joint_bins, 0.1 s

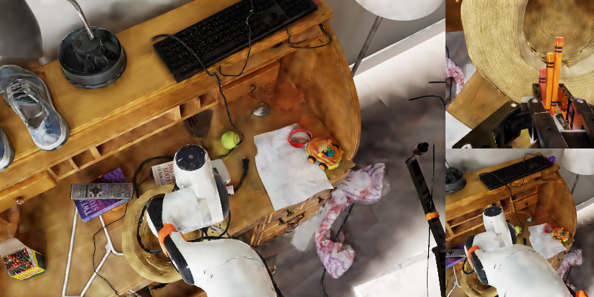R joints -30 21 7 -109 -1 129 41, 573 -244 187, -2 1 -100, 89 45 -2, 20. Camera 255 -60 1403, 30 -27 -91, -66 -75 0

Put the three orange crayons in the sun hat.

132 127 129 125 127 130 134 0
